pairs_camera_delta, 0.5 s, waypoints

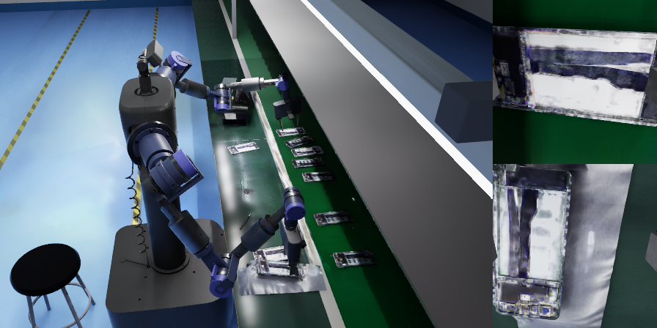R 156 356 1582, 3 83 56, 14 55 -82, 90. L 254 -218 2520, 16 80 58, -95 28 -11, 90. Camera 1289, 0 -83 -56

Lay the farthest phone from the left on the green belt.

R: position x=+0 y=+0 z=+0 rotation rx=-0.1 ry=+0.0 rz=+0.0 | L: position x=-115 y=+60 z=-79 rotation rx=-0.3 ry=+31.3 rz=+29.6 grip=-1
